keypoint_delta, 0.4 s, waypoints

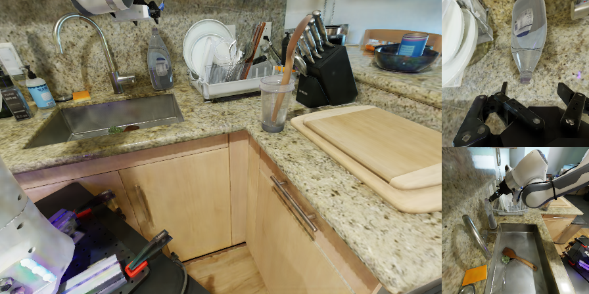R -317 48 1074, 5 62 78, -100 2 5, 88. Camera 348, -2 54 84, 100 4 0

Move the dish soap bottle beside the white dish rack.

R501502494504499500495496503
